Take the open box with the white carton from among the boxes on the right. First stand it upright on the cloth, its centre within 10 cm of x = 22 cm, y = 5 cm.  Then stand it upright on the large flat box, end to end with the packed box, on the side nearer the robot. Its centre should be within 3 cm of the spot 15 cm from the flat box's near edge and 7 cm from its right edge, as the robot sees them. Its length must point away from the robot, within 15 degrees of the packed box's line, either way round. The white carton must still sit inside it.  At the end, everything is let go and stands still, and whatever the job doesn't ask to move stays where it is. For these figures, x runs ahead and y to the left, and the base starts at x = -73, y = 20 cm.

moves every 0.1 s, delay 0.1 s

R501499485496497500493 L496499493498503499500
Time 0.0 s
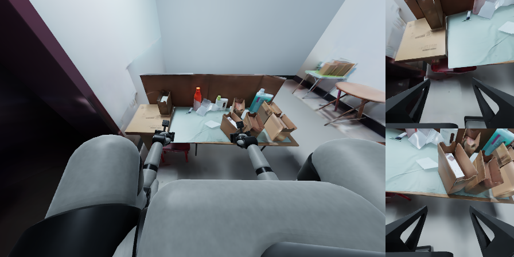C546 R591660386515565574597478500089e579607268 L455661388492568573599517496089e460607271

R504501468491496500492 L492497485497505499500
R505502473493497500495 L493498488498503499500
R504507470491497500491 L493501486497503499500
R504504464489495501492 L495500483496505497500
R505501459489494500500 L491498480495506498500
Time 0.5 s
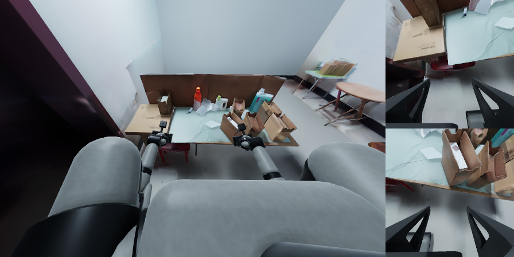C546 R591659373508575565597480512072e586607260 L452660382499571570598514487089e454606266

R505503472493497500500 L491499487497504499500
R506504472492498500492 L494499487497504499500
R503502466490496501492 L494498484496505498500
R505500460489495500495 L490498481496506498500
R505502472492497499500 L492499487497503499500
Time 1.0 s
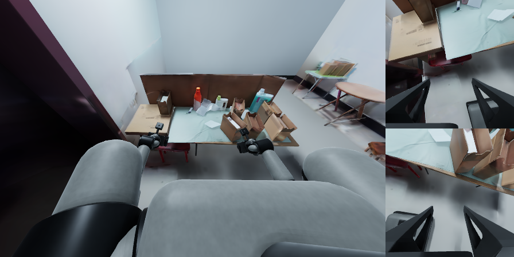C546 R591658359503584555596483521064e593605252 L448658375505575566597512478089e447604261

R504503471492497500491 L495500485497503499500
R503501465490496501491 L495498483496505498500
R506501459488496500495 L490498480495506498500
R504502473492498499500 L492499487497504499500
R503502473492498499492 L495499487497504499500
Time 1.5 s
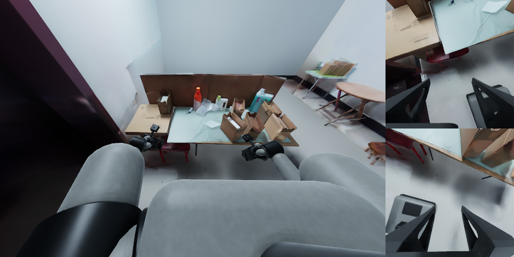C546 R593658342500592540594487531054e602600245 L442657367511579561595510470089e439601255

R503500466490497500491 L495498483496505498500
R505500459489496500495 L491498480495505498500
R504501472492497500500 L493499487497503499500
R503502471491497500492e515486492 L496500486497504499500
R504500468491497500492 L496498484496505498500
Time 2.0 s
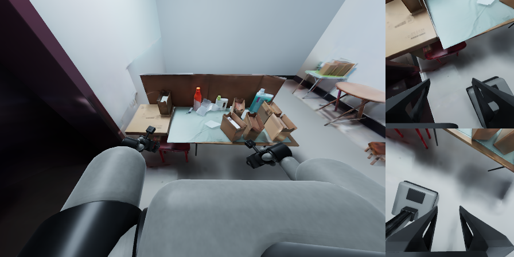C546 R592658328495597525592495538042e607595240 L440656361518582555592505462089e433597251

R507499468491497498495 L492497485496505499500
R503502471492498499500 L494498487497504499500
R501502483495499500500 L499500492
R502501486496499500491e508490498 L500501493
R502501485496499500491e510489499 L500499493499502499500
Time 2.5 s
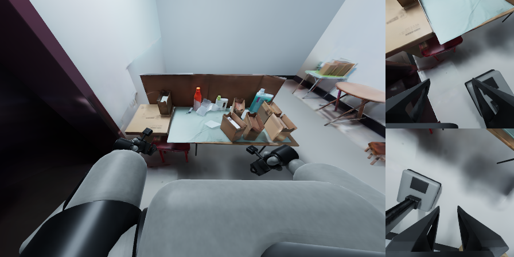C546 R593657317494599514591499542033e612590237 L436655355521584550590503457089e429594248

R506500487497499498500 L499499493498502499500
R503501489497500499500 L500498495
R501500491497500499500 L500498496499502499500
R502500491 L500499496
R501500491498499500500e508489500 L499500496
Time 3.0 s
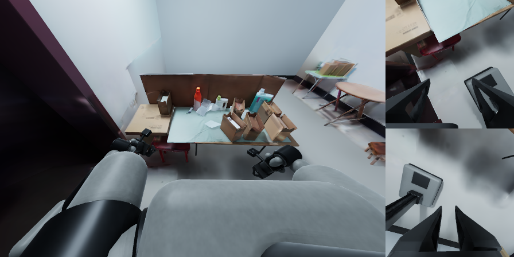C546 R594656312497599510590499543027e615586237 L435654353523585547589502454089e428592247

R501501489497499500500e510487501 L500500496499501499500
R504500495 L502499496
R505502498 L502498499
R502502499 L502499500
R502502500 L503500499
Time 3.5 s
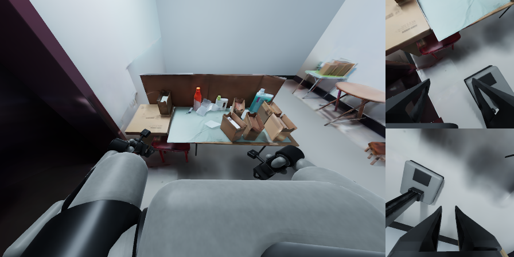C546 R594656310496600507589501545027e617584237 L434654352523586546588501453089e427592246

R502502500 L503500499
R502502500 L503500499
hold
hold
hold
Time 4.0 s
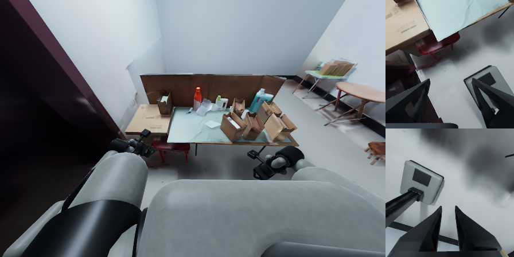C546 R594656309496600507590500544027e617584238 L435654351524585546588501453089e427592247

B505500499
B510499499
B515499499
B518499500
B519498499
B519498499
B519497500
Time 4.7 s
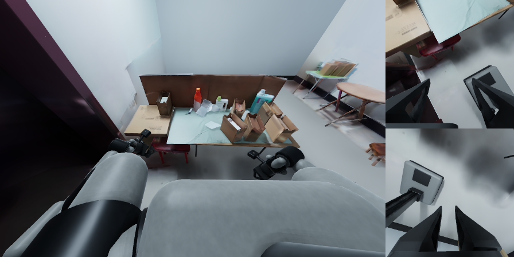C546 R593651312496600507590500544027e616579239 L434649354524585546588501453089e426586249

B519497500
B519498499
B519498499
B519498499
B519498500
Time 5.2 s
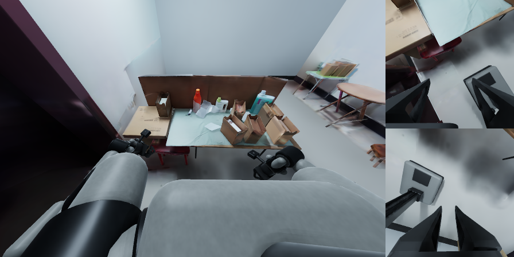C546 R593655306496600507590500544027e615582234 L434653348524585546588501453089e426590243

B519497500
B519497499
B519497499
B519498500
B519498500
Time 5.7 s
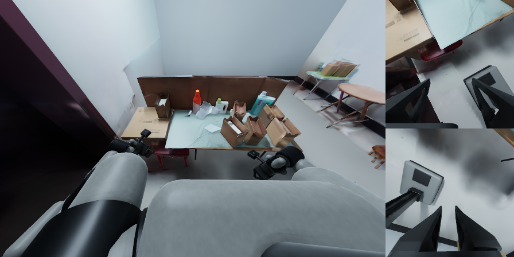C547 R588653307496600507589500545027e611580234 L428651347523585546589501454089e422588241

B519498499
B519498499
B519498500
B519497500
B519497499
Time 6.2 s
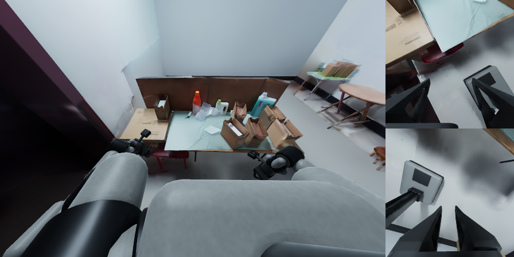C546 R584651305496600507590500544027e606578232 L426649348524585546588501453089e417586243

B519497499
B519498500
B519498500
B519498499
B519498499
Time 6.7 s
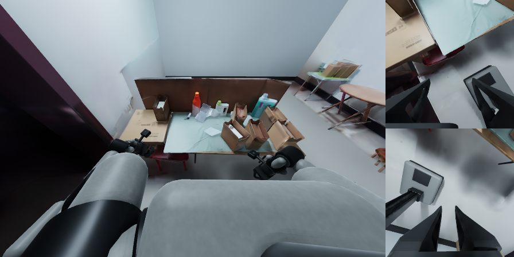C546 R592653308496600507590500544027e614580235 L433650350524585546588501453089e424588245

B519497500
B519497500
B519497500
B519498499
B519498499
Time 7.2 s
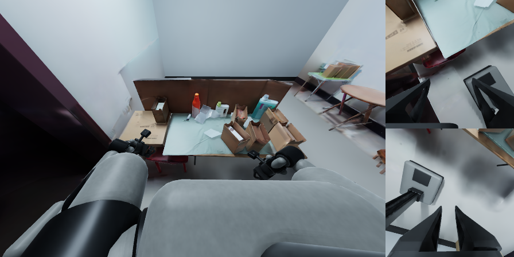C546 R587654305496600507590500544027e610581233 L428652347524585546588501453089e420589242

B519498499
B519498500
B519498500
B519498500
B519497499
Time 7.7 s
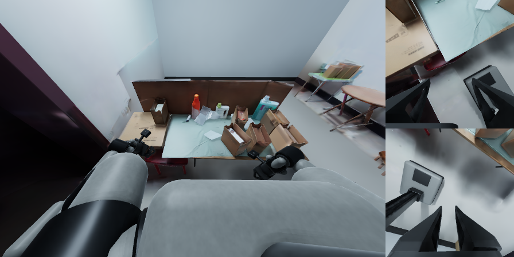C546 R591651306496600507590500544027e614578234 L432649348524585546588501453089e424586243

B519497499
B519497499
B519498500
B519498500
B519498500
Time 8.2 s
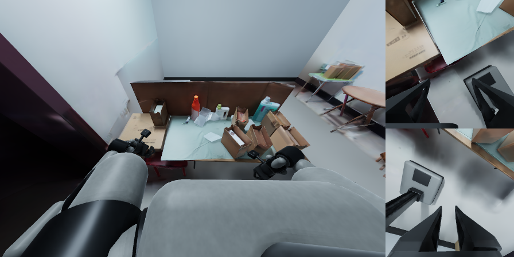C546 R590654307496600507590500544027e613582234 L431652349524585546588501453089e424590244

B519498499
B519497499
B519497499
B519497500
B519498500
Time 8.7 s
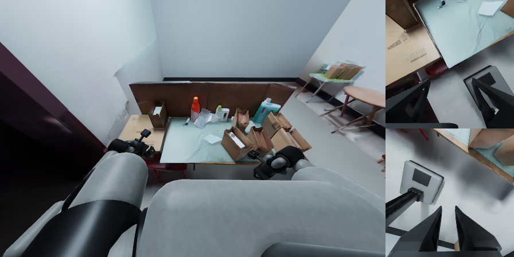C546 R591652307496600507590500544027e614579235 L432649349524585546588501453089e424587243

B519498499
B519498499
B519498500
B520497500
B520497499
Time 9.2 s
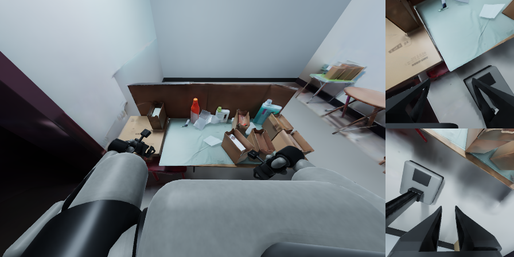C546 R591653306496600507589500545027e614580233 L432651347524585546589501454089e424588242

B519497499
B519498500
B519498500
B519498499
B519498499
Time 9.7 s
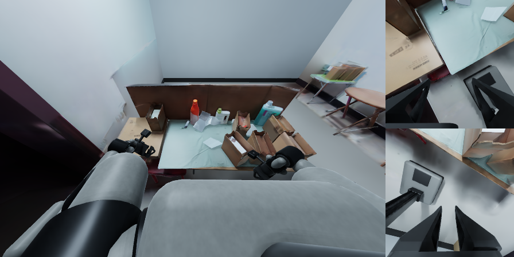C546 R589652310496600507589500545027e613579237 L430650351524585546589501454089e423587245

B519498499
B519498500
B519497500
B519497499
B519497499
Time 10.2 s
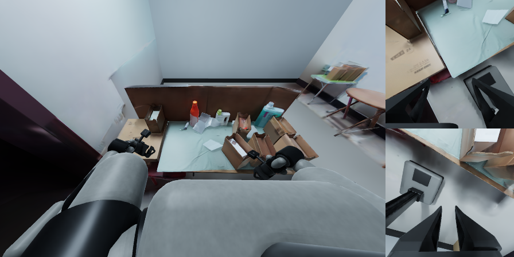C546 R592650310496600507589500545027e615578238 L433648351523585546589501454089e426585246

B519498500
B519498500
B519498499
B519498499
B519497499
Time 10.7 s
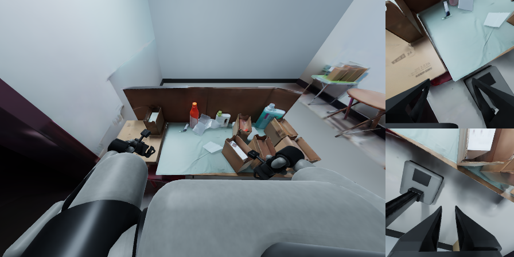C546 R592657309496600507590500544027e615584236 L433655350524585546588501453089e425592245

B519497500
B519497500
B519498499
B519498499
B519498500
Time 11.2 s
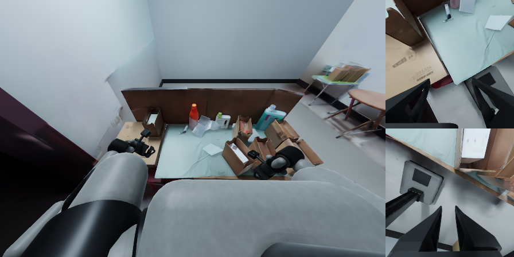C546 R590654306496600507590500544027e613581234 L431652349524585546588501453089e423589244

B519498500
B519498500
B519498499
B519497499
B519497499
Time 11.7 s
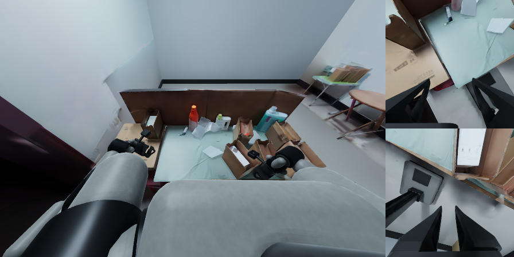C546 R588655311496600507590500544027e610583238 L429653353524585546588501453089e421590248

B519497499
B519498500
B519498500
B519498499
B519498499
